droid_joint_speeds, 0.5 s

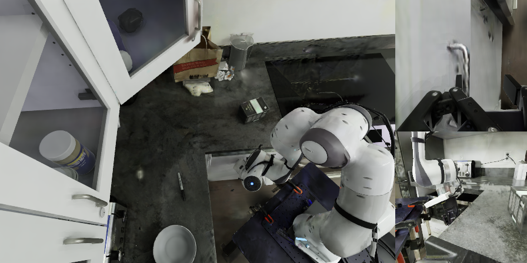R joints -13 35 12 -143 -113 143 55, 386 -55 -142, 23 -47 -85, -73 50 -48, 58. Camera 291 417 1031, 35 -30 -89, -64 -77 0

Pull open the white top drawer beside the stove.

[0.09, -0.11, 0.10, -0.21, 0.07, -0.03, 0.15, 0.68]
